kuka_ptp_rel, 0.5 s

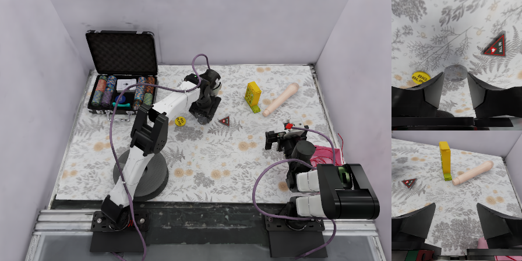R joints 0 77 2 66 -7 -6, 320 -290 95, 98 11 -15, 13 -99 9, 91. L joints -35 142 128 -58 -1 -9, 424 4 42, 25 -15 -96, -44 -90 3, 52. Camera -181 22 943, 51 1 -86, 0 -100 -2

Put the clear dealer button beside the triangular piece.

L: PTP_REL {A1 0.02, A2 -0.07, A3 -0.07, A4 0.09, A5 -0.11, A6 -0.17}
L: GRIP(39.5)
